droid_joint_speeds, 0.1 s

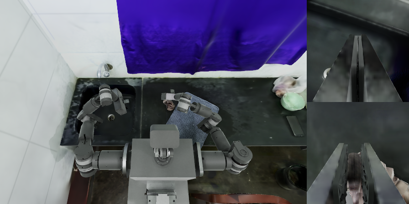R joints 162 -100 33 84 41 -99 -108, 476 -65 116, 45 28 -85, 7 -96 -27, 8. L joints -145 -76 135 -115 -65 118 -5, 381 241 134, 7 -23 -97, -95 -31 1, 0. Camera -122 36 1208, 46 1 -89, 0 -100 -1

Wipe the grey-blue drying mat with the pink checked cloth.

[-0.04, -0.28, -0.39, -0.60, -0.89, 0.87, -0.39, 1.00, 0.00, 0.00, 0.00, 0.00, 0.00, 0.00, 0.00, 1.00]
